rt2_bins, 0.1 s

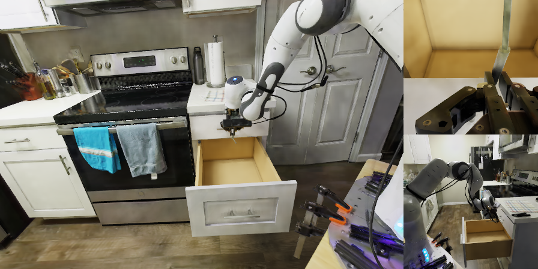R 700 -150 -156, 27 -27 -92, 70 72 0, 13. Camera 68 607 326, 69 -58 -44, -67 -74 -7

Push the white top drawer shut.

0 130 126 128 128 128 127 254
